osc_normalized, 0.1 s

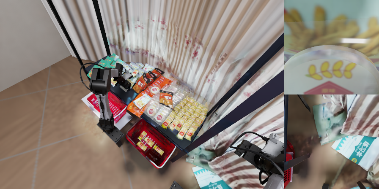R 275 -354 306, 45 1 -89, -1 -100 -1, 94. L 367 504 28, 41 -1 -91, -8 -100 -2, 84. Camera -85 -67 867, 45 38 -81, 65 -76 0

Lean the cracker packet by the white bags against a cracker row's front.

[0.000, 0.000, 0.000, 0.000, 0.000, 0.000, -1.00, -0.002, -0.002, 0.002, -0.003, -0.004, -0.001, -0.69]
